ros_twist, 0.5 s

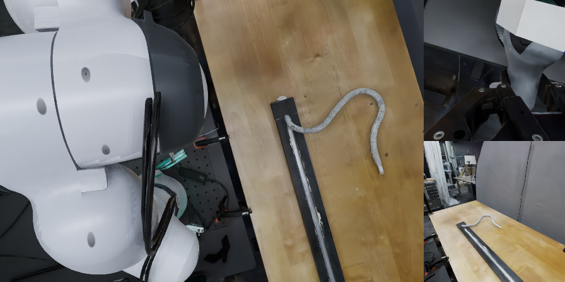R 35 348 79, 8 -50 -86, -94 -33 10, 34. Camera 181 98 900, -1 4 -100, 97 -24 -2

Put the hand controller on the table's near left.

twist: {linear: {x: 0.000, y: -0.003, z: -0.002}, angular: {x: 0.01, y: 0.00, z: 0.00}}
gripper: {position: 0.000}
